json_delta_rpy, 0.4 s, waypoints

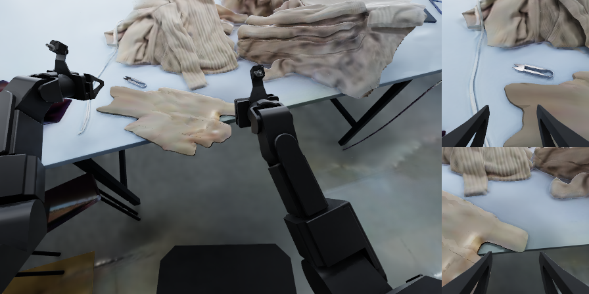R 608 -59 92, 81 15 -57, 18 -98 0, 55. L 706 410 94, 81 -20 -56, -24 -97 0, 56. Base. Camera 220 27 507, 51 -1 -86, -2 -100 0

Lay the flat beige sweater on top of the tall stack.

{"right": {"position": {"x": -0.1, "y": 0.0, "z": -0.1}, "rotation": {"roll": 0.0, "pitch": 0.1, "yaw": 0.1}, "grip": 0.56}, "left": {"rotation": {"roll": 0.0, "pitch": 0.0, "yaw": -0.1}}, "base": {"forward": 18.8, "left": -0.9, "turn_left": 0.0}}
